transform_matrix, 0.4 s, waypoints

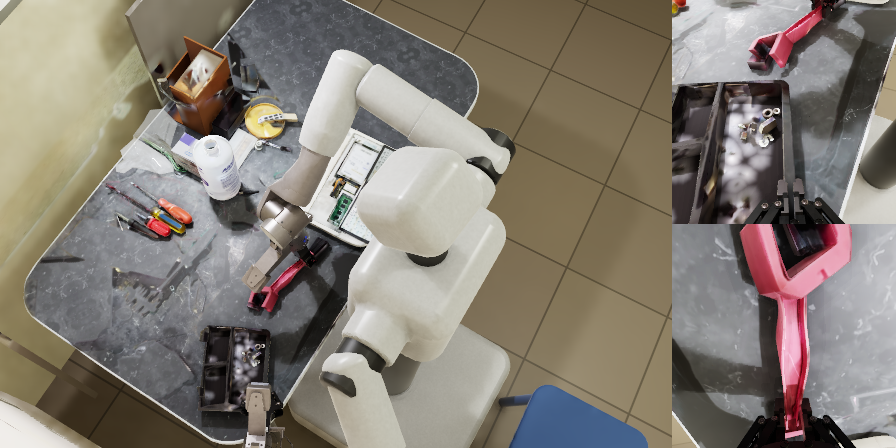R 272 -12 23, -7 -12 -99, 97 -24 -4, 14. L 180 287 23, 43 -70 -57, -87 -50 -3, 5. Camera -115 461 1649, 21 -33 -92, -84 -54 0
right matrix: 0.235 0.969 -0.072 0.272 0.962 -0.243 -0.123 -0.012 -0.137 -0.040 -0.990 0.023; gripper: 0.014
left matrix: 0.261 -0.865 0.428 0.180 -0.509 -0.500 -0.701 0.287 0.820 -0.035 -0.571 0.023; gripper: 0.005

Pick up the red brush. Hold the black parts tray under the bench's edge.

right matrix: 0.233 0.970 -0.070 0.272 0.962 -0.240 -0.129 -0.014 -0.142 -0.037 -0.989 0.021; gripper: 0.000
left matrix: 0.258 -0.865 0.430 0.183 -0.508 -0.500 -0.702 0.287 0.822 -0.037 -0.568 0.023; gripper: 0.000
